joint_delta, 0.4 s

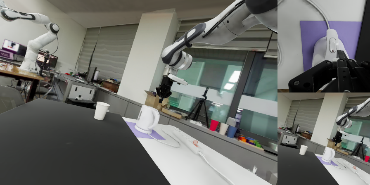R joints -11 40 0 -75 1 116 -10, 733 -137 250, 3 0 -100, 2 100 0, 0. Camera 149 347 270, 89 -46 -1, -44 -85 30

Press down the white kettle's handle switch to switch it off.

R499505500493501511493500
